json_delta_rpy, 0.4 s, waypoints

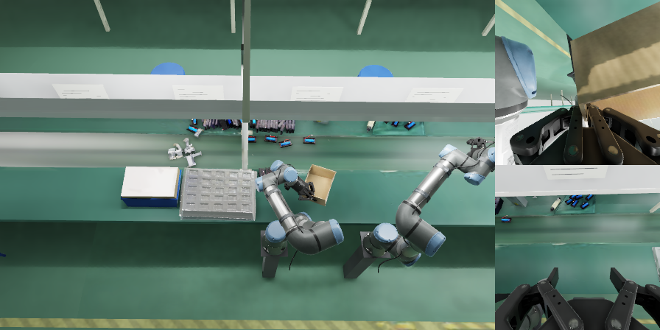R 307 -655 510, 46 1 -89, 0 -100 -1, 87. L 178 87 265, -37 -74 -56, 83 -54 17, 7. Camera -759 472 2286, 50 0 -87, 1 -100 1

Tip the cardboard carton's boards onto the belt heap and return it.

{"right": {"position": {"x": 0.1, "y": 0.4, "z": 0.3}, "rotation": {"roll": -0.1, "pitch": 0.0, "yaw": 0.1}}, "left": {"position": {"x": 9.0, "y": -8.4, "z": -0.1}, "rotation": {"roll": -0.1, "pitch": 0.1, "yaw": 0.1}, "grip": 0.07}}
